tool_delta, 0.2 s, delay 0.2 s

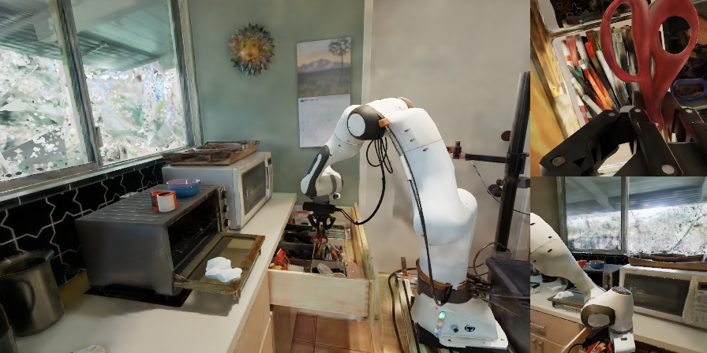R 244 573 1179, 1 100 -1, -88 1 47, 24. Camera 757, -1 23 97, 100 5 0

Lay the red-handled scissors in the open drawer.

R471479551499499495476
